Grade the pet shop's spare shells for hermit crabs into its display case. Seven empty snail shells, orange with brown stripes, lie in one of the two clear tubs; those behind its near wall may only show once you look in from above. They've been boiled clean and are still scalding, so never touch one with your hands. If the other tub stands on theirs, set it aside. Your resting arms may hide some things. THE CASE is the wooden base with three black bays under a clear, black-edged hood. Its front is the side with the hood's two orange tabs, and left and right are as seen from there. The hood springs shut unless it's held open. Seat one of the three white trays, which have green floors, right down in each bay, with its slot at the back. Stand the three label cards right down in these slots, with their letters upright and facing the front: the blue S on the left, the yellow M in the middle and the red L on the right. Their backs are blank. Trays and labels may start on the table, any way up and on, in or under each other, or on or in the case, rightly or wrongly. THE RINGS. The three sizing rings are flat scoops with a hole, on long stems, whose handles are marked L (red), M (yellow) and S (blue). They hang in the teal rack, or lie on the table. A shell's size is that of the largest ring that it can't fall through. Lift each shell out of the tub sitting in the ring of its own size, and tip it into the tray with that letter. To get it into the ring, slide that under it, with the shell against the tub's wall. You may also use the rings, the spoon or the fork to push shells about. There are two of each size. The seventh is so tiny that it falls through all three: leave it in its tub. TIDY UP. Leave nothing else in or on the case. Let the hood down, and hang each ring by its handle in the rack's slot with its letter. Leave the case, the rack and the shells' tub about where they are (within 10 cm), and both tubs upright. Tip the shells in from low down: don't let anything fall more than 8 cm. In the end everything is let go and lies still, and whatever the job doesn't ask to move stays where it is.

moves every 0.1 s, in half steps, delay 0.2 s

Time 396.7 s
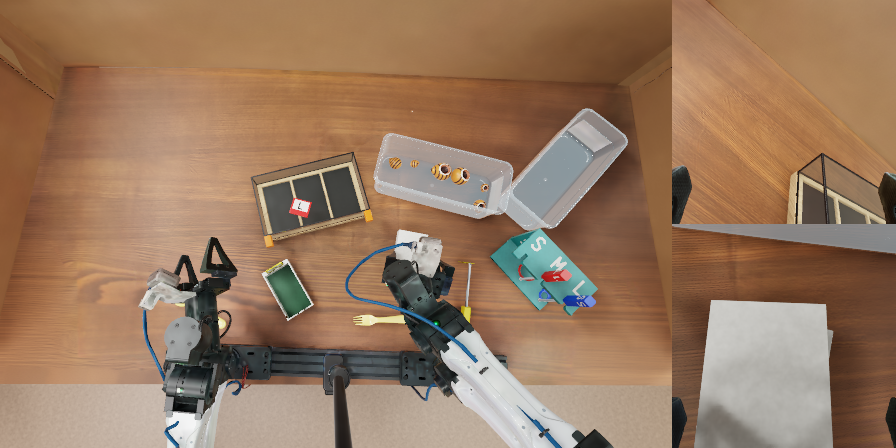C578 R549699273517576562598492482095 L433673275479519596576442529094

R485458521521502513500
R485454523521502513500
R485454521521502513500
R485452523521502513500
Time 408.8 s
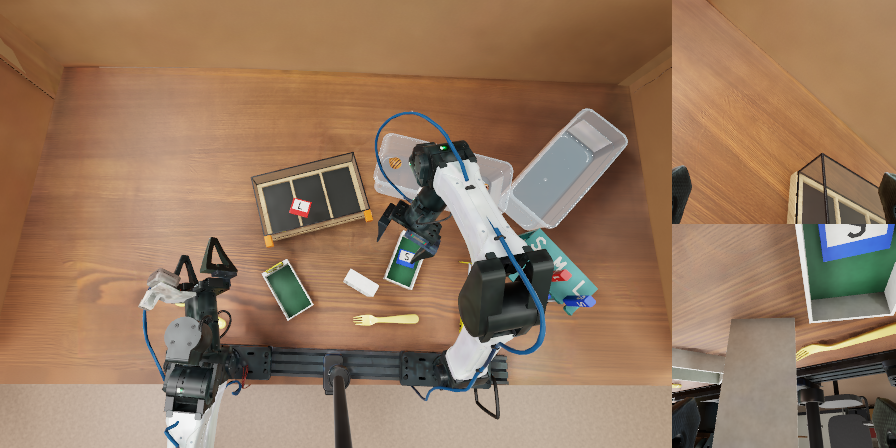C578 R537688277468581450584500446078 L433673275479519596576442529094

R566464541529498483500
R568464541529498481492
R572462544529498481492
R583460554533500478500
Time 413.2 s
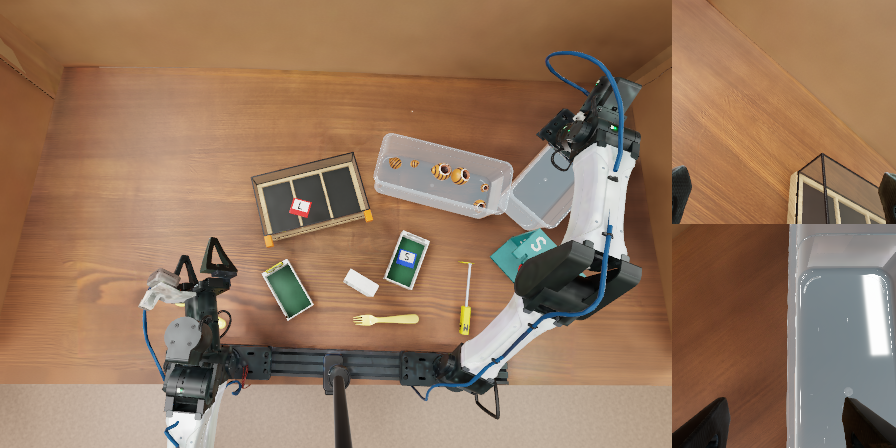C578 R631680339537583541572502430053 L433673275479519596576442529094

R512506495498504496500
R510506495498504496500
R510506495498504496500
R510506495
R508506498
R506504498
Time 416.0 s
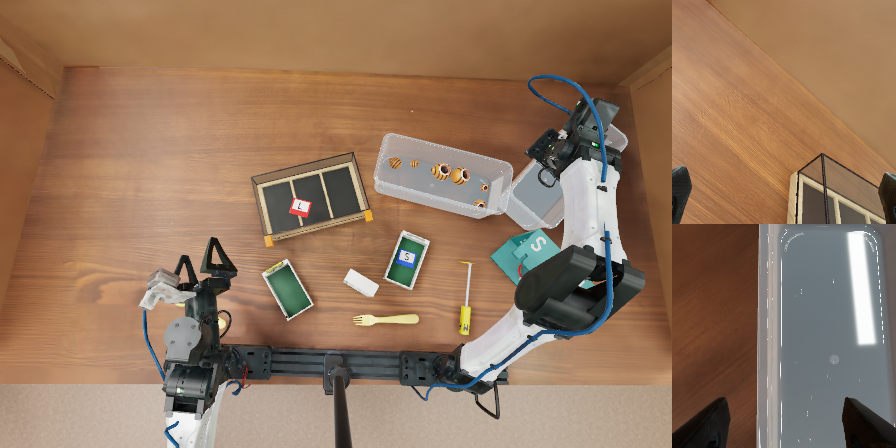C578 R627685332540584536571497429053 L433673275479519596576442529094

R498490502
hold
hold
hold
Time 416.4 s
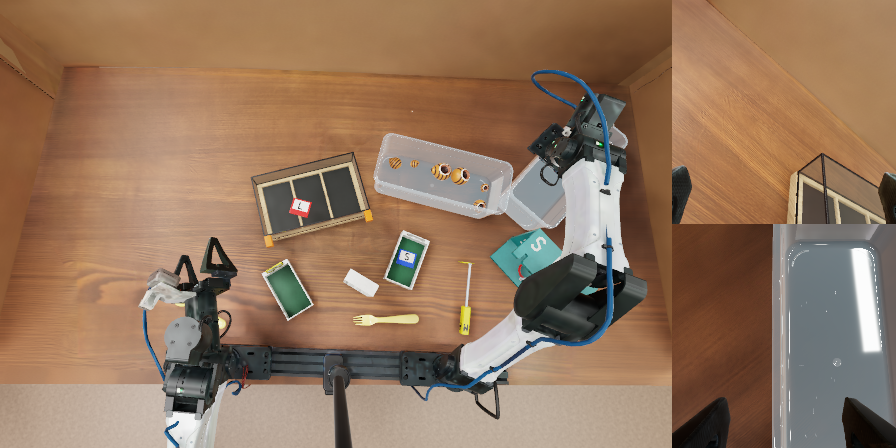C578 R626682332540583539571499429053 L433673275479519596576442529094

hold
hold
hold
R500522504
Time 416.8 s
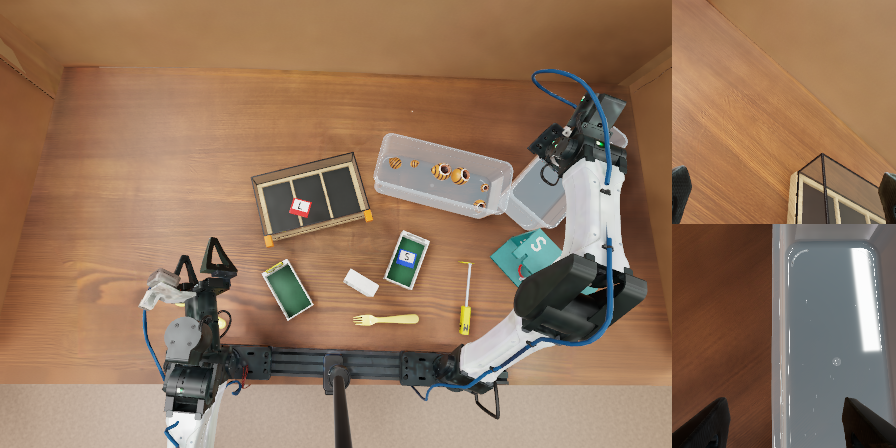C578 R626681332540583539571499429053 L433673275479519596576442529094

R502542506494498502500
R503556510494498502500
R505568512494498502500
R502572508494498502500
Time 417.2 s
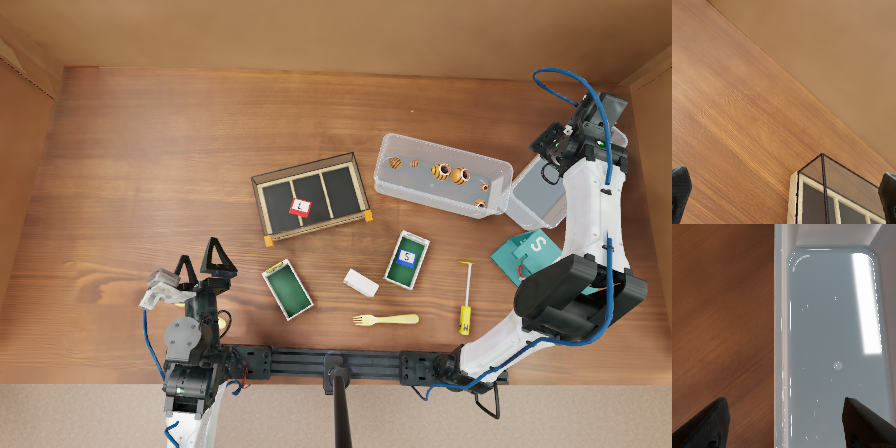C578 R627682333540583539571499429053 L433673275479519596576442529094

R500570500492498502500
R496568492490498505500
R495570488490498505500
R493572488490498505500
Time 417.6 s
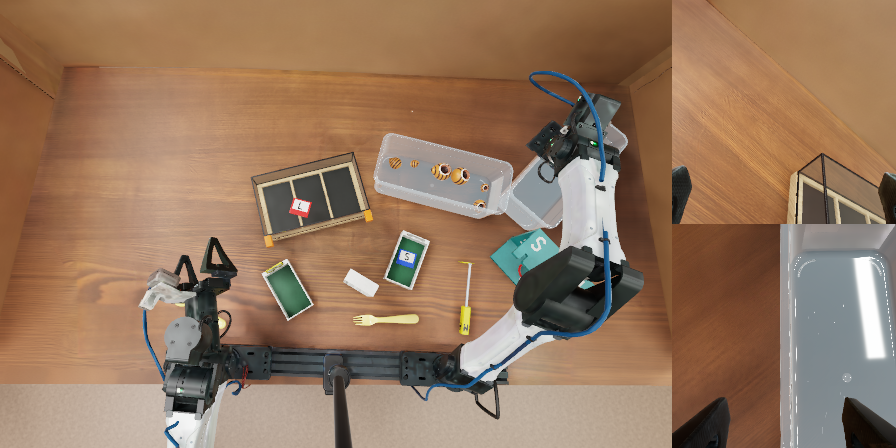C578 R628685335541581541571500429053 L433673275479519596576442529094

R493572488488498505500
R493570488488498505500
R495558488492498502500
R495548488494498502500
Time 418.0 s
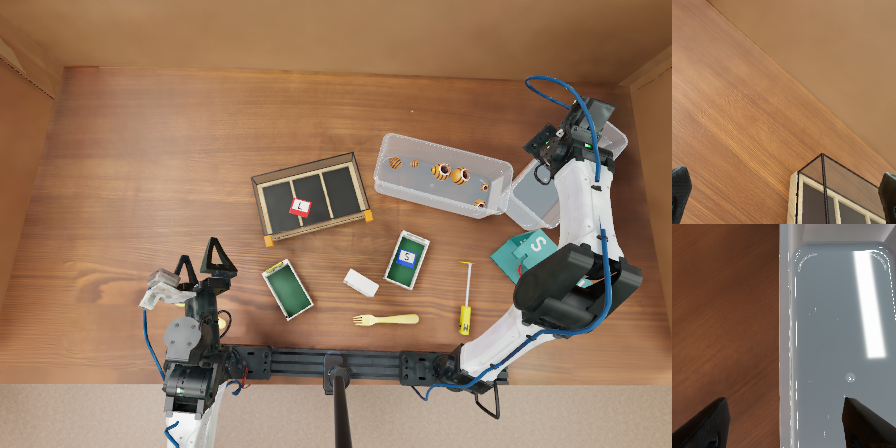C578 R628688335541582541571500429053 L433673275479519596576442529094

R493544488494498502500
R495538490494498502500
R495534488494498502500
R495534488494498502500
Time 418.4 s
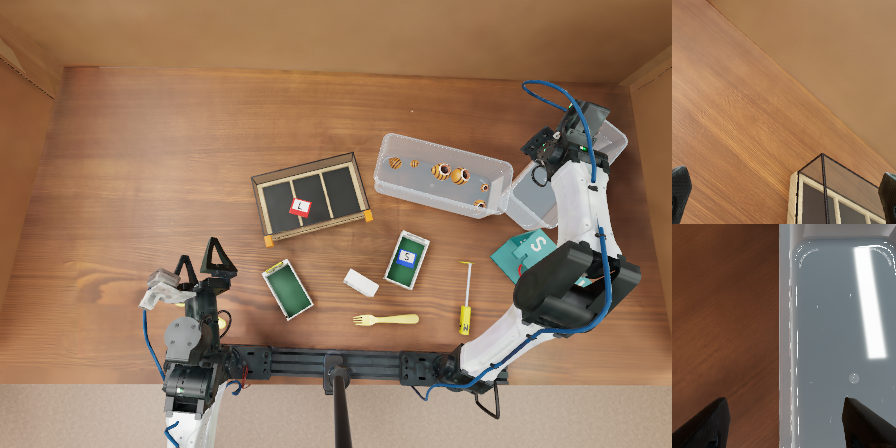C578 R628690335541581541571500429053 L433673275479519596576442529094

R495534488492498502500
R495532490494498502500
R496526492494498502500
R498522494
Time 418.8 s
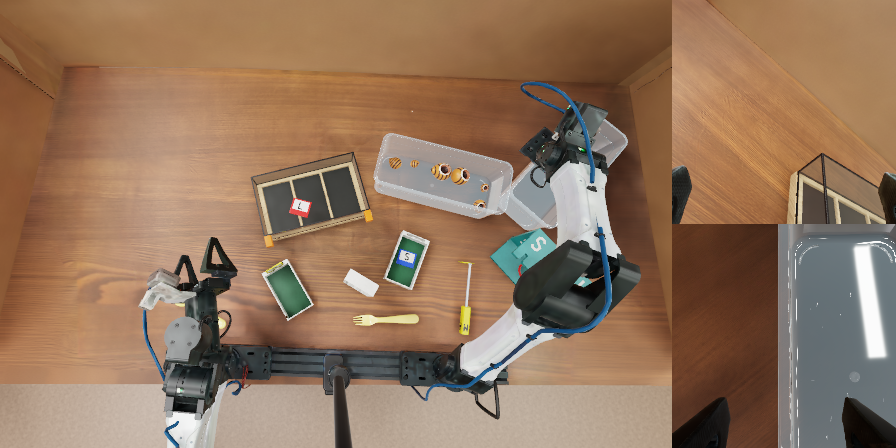C578 R627691335541582541571500429053 L433673275479519596576442529094

R498514498
R498514498
R500512498
R500510498
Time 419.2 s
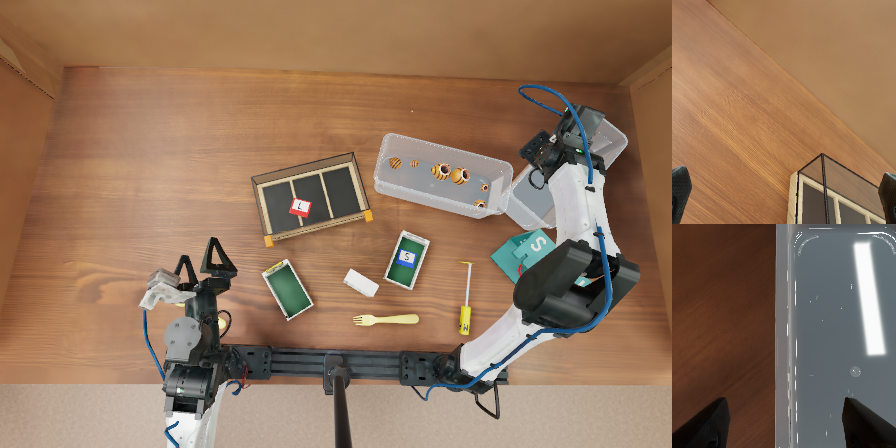C578 R627693334540582540571500429053 L433673275479519596576442529094

R500504500
hold
hold
hold
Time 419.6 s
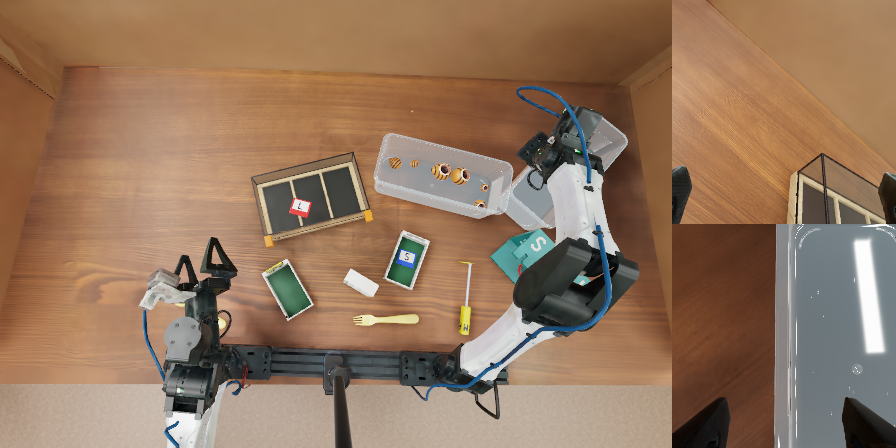C578 R627694334540583539571499430053 L433673275479519596576442529094

R500500500500500500460
R500500500500500500460
R500500500500500500468
R500500500500500500487
R500500500500500500493
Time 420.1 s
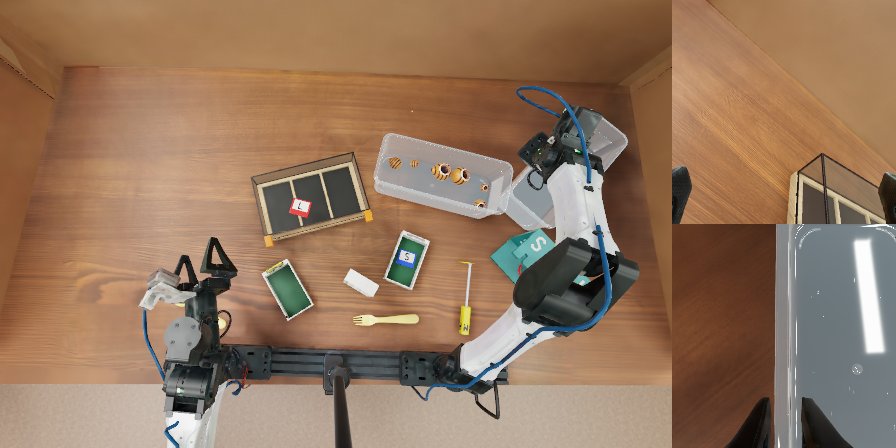C578 R627694334540583539571499430011 L433673275479519596576442529094

R500498500500500500493
R500500500500500500493
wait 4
R504480508504500500493
R507462516508500498493
R525458521508490498493
R545456524508482498493
R565460527506472496493
R585464524504466494493
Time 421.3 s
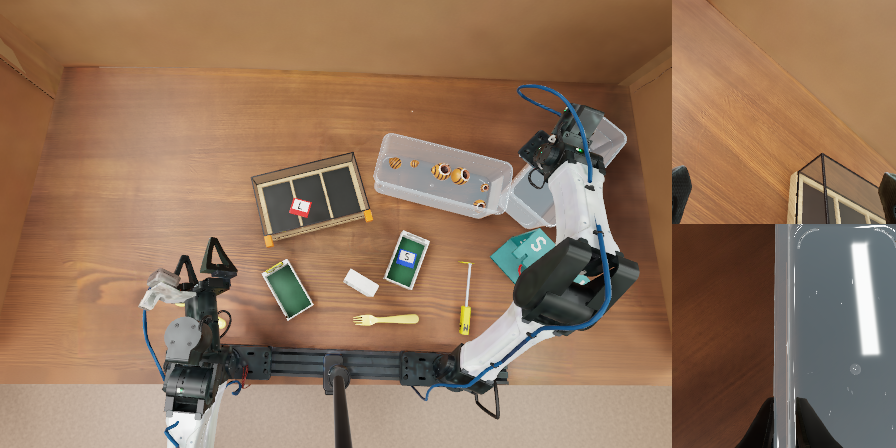C578 R627693335538583541573500432008 L433673275479519596576442529094

R588464528506458492493
R578464528506456492493
R551464525506464494493
R541466526508468494493
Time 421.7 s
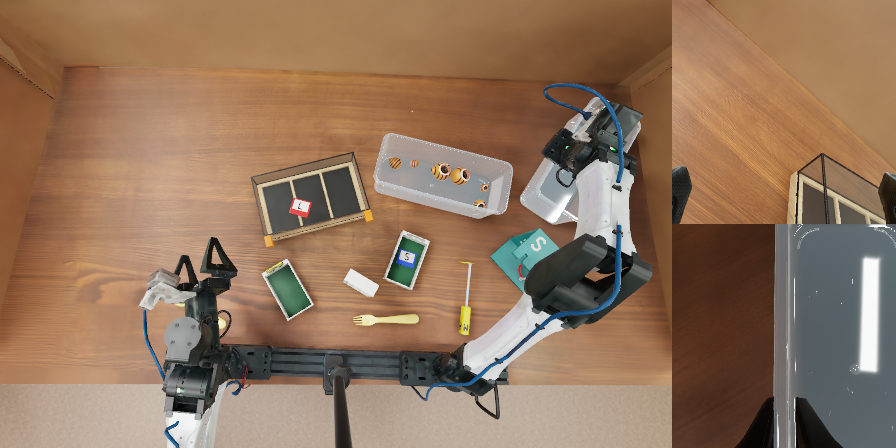C578 R640693337531583545582500443008 L433673275479519596576442529094

R537468524508472494493
R535470522508474494493
R529470515508482494493
R516476507506488496493
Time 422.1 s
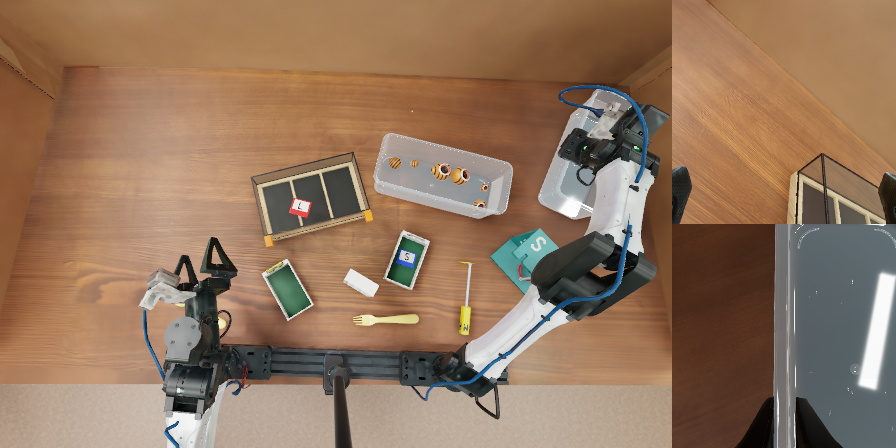C578 R647694340524583550590500457008 L433673275479519596576442529094

R506482506504492498493
R504486506504494498493
R504492504504496500493
R504496502
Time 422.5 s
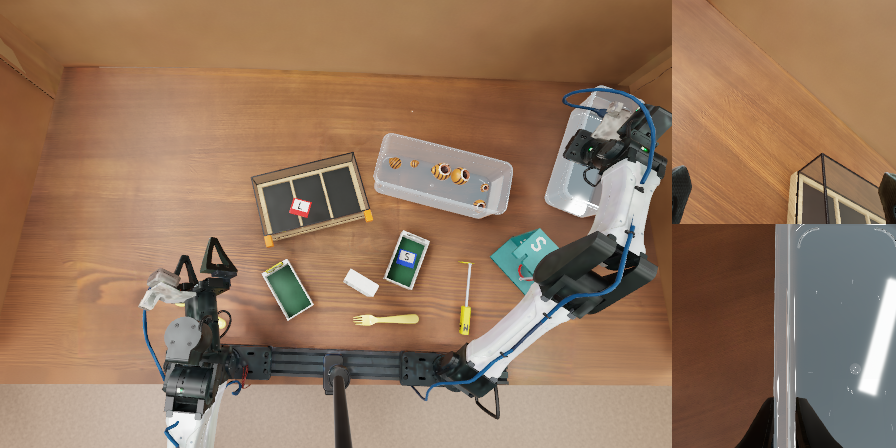C578 R649694340523583551592499460008 L433673275479519596576442529094

R502502500502498502493
R502504498
R504504498
R504504498
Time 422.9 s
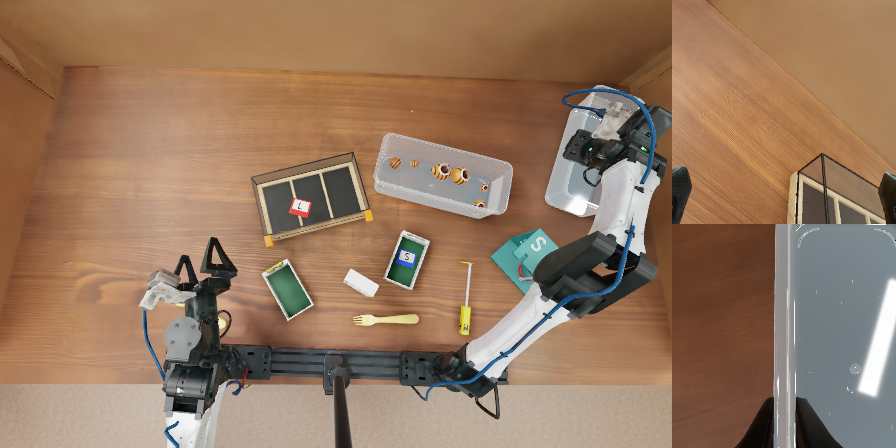C578 R649694340522583551592499461008 L433673275479519596576442529094

R502504498
R504504498
R504504498
R502504498
R502504498
R502504498
R500502496
R500504496
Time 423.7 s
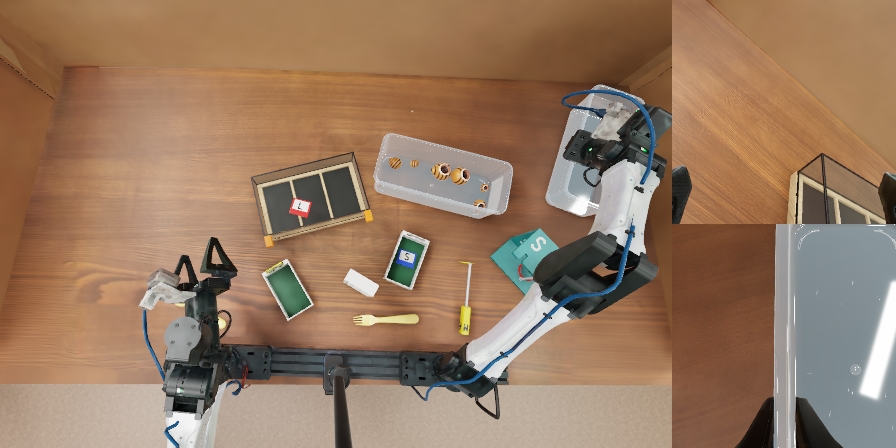C578 R649694340522583552593499462008 L433673275479519596576442529094

R498504498
R498504498
R498504498
R498504498498502502537
R498504498498502502537
R502500498498502500524
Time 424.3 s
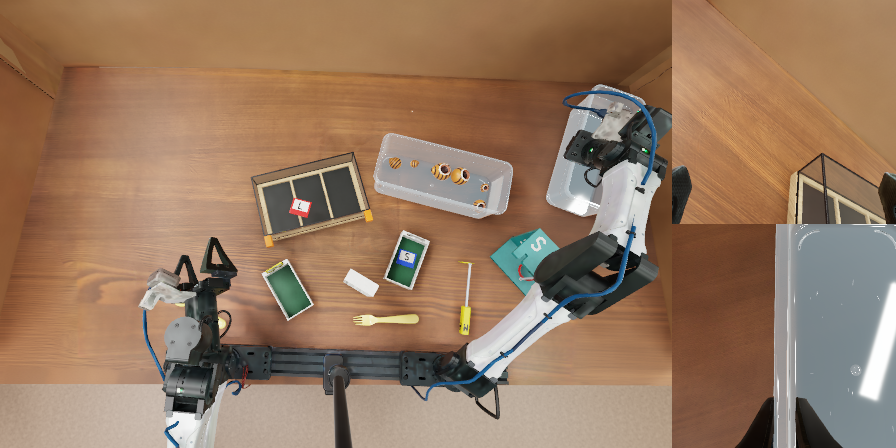C578 R649694340521583552593500463020 L433673275479519596576442529094

R500494500
R500494502
R502492504
R502482504
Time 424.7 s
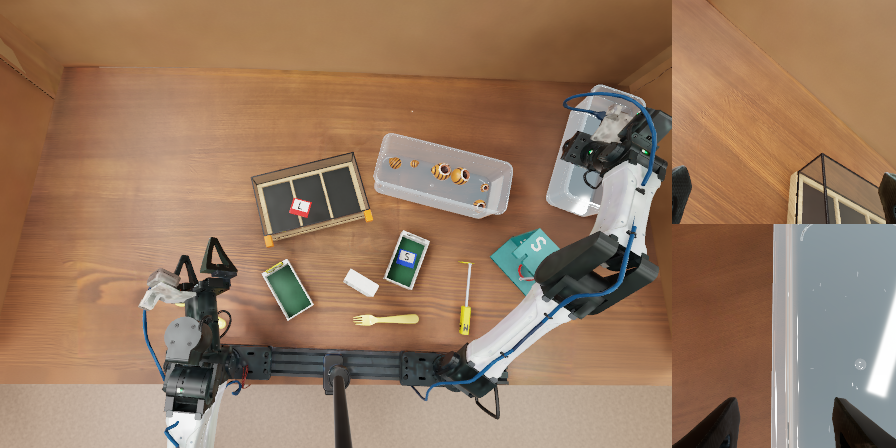C578 R649695339520583551593501462044 L433673275479519596576442529094

R502470504
R506438508504500496500
R509410512506500494500
R507394512508498492500
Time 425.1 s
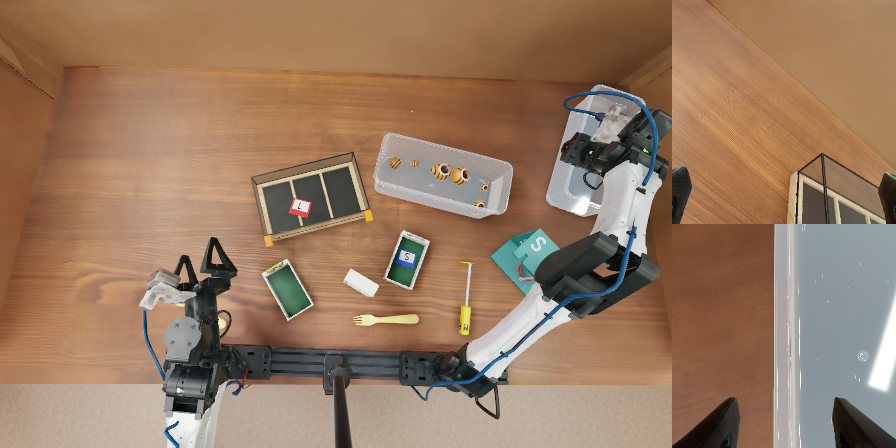C578 R648695338518585549592502462044 L433673275479519596576442529094

R501392510508496492500
R476424499504482492500
R452456492502468492500
R425474480497456490500
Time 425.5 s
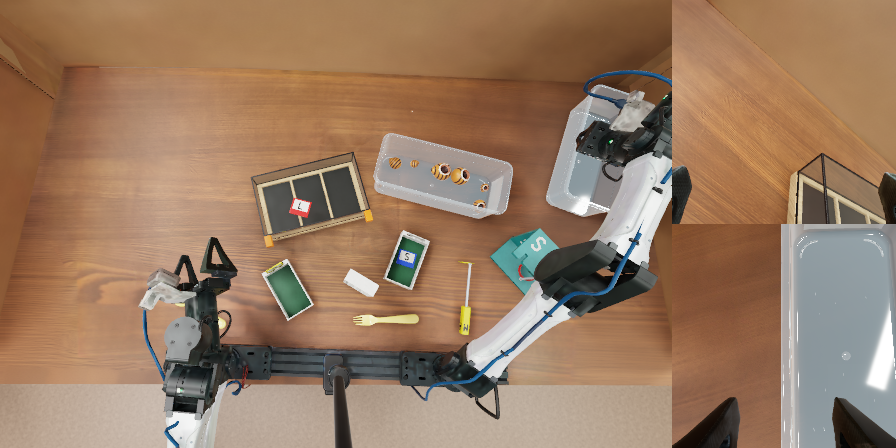C578 R648680338519584550593502462044 L433673275479519596576442529094

R409454483501446488500
R428430496509456488500
R428428498511452487500
R421444488509450488500
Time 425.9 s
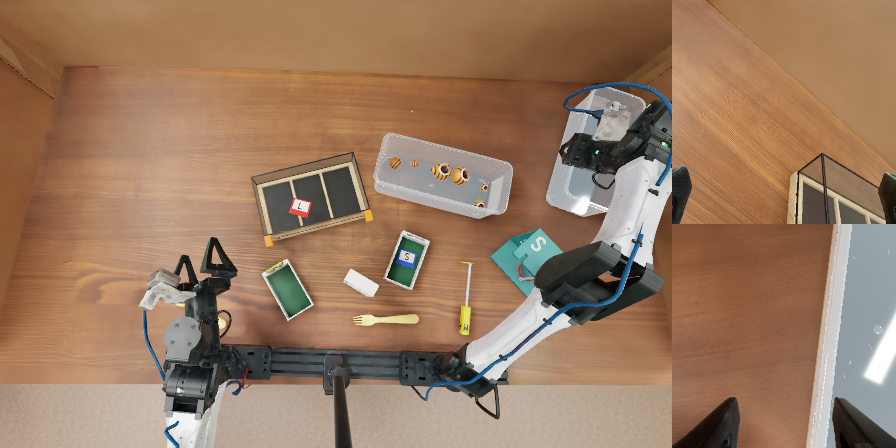C578 R637685333508588546598501481044 L433673275479519596576442529094

R435454491507458490500
R427452492509454490500
R419452488507450490500
R433452489509458490500
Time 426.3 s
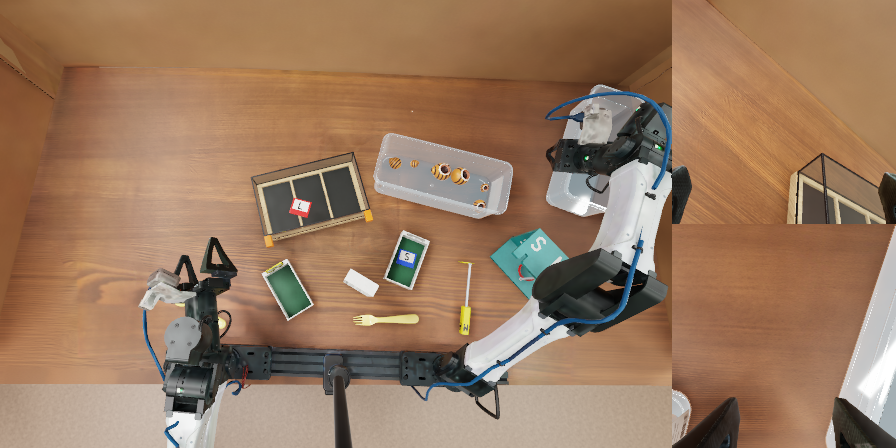C578 R628684330501589546600500499044 L433673275479519596576442529094

R427450490510456492500
R419456480506452492500
R433458485506460492500
R425458486508454492500
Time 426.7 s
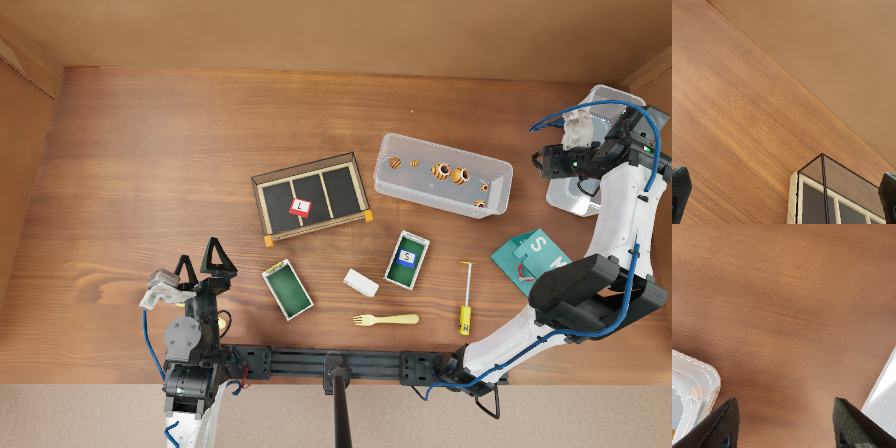C578 R619684327493590543598499518044 L433673275479519596576442529094

R419460480508450494500
R431460481508460494500
R425460484508456494500
R419462478506452494500
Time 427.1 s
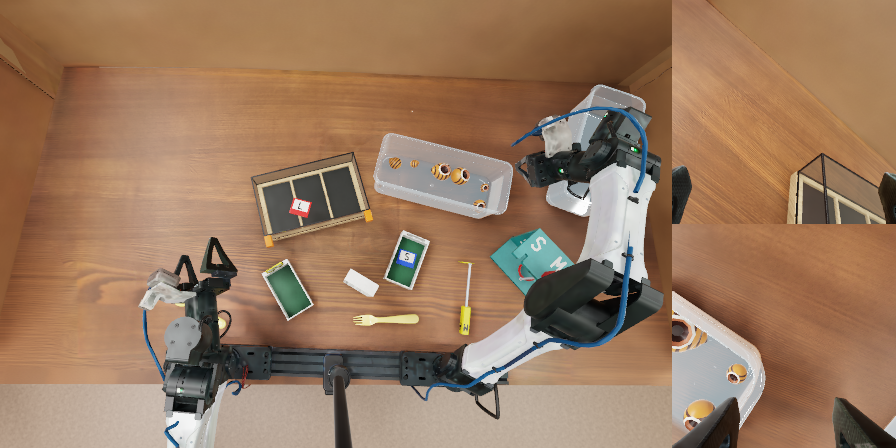C578 R609684324486591539593499537044 L433673275479519596576442529094

R433464481508460494500
R427464482508456494505
R421464476508452494505
R433464481508460496500
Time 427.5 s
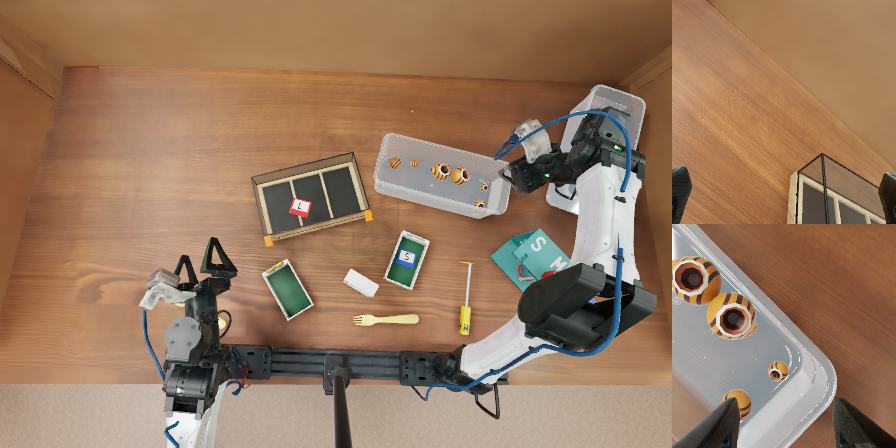C578 R600683321481592534586499551045 L433673275479519596576442529094

R427466480508456496500
R423468476506452496500
R435468479508460496500
R429468480510456495500
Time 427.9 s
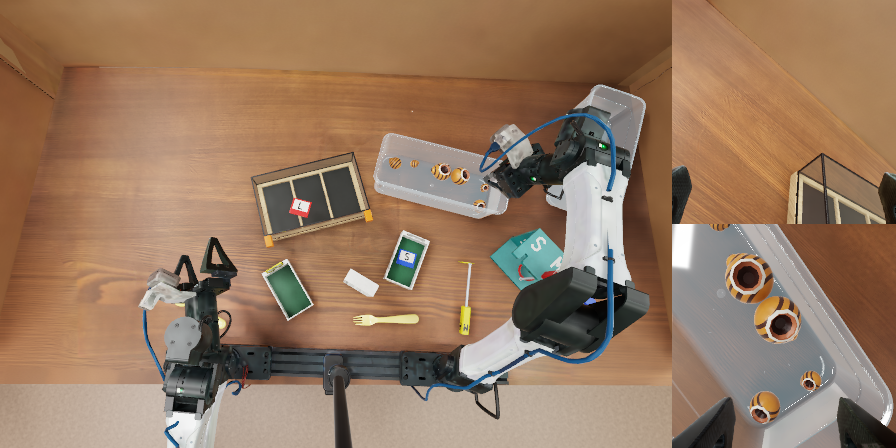C578 R589683317475593526573501568048 L433673275479519596576442529094

R423468474508454498500
R435470477506462498500
R431470477508458498500
R431472473506456498500
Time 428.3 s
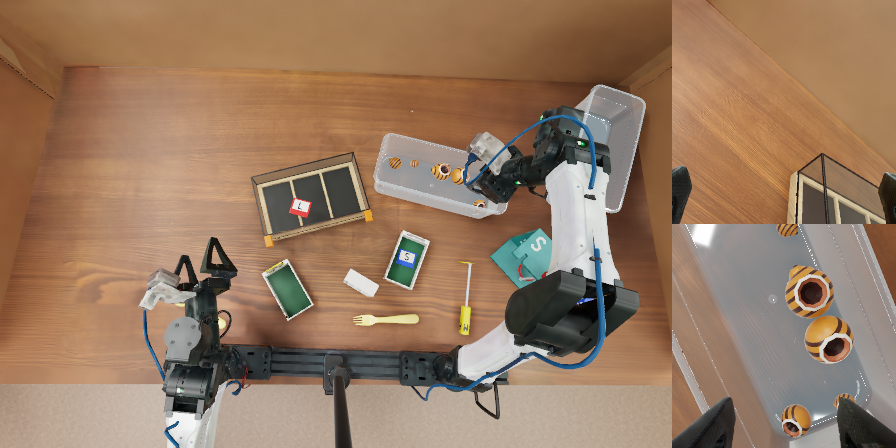C578 R579683314471594519558501581048 L433673275479519596576442529094

R437472475506460498500
R441474479508462498500
R449474481508468498500
R451476478508468498500
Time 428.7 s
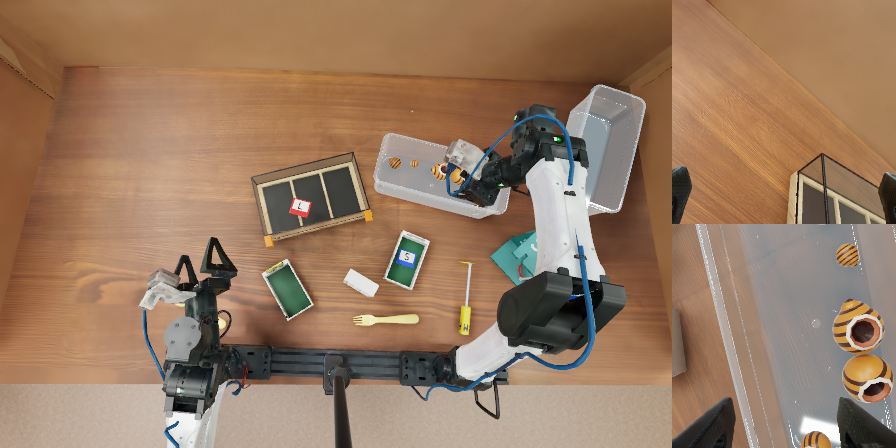C578 R571684311469594512545503589048 L433673275479519596576442529094

R457476480508472498500
R469474484508478498500
R481480489508484500500
R488486491508488500500
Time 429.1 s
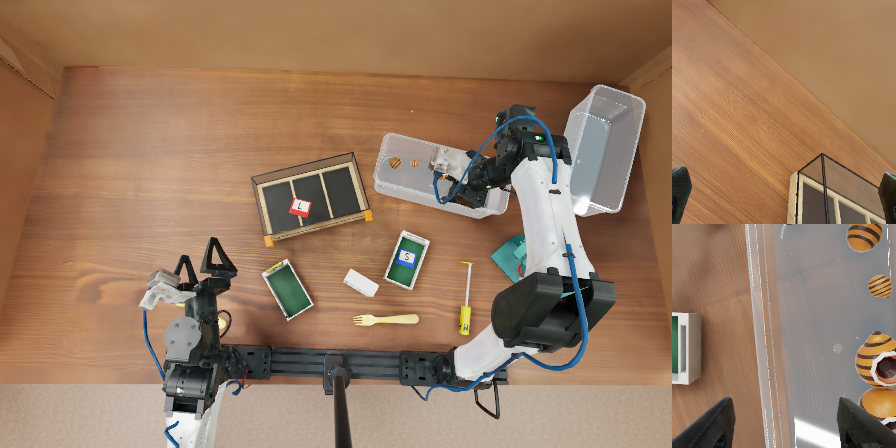C578 R565684309468594507534504594048 L433673275479519596576442529094

R488492491508490500500
R488492493508492500500
R488492497510492499500
R488490499512492499500
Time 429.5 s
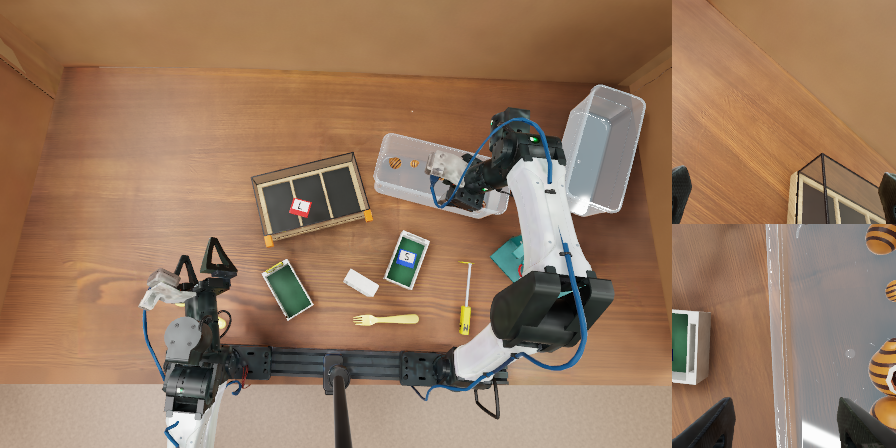C578 R564686308467594505531506595048 L433673275479519596576442529094

R488486499510492499500
R488478499510492499500
R488474501512492499500
R490474501512492499500
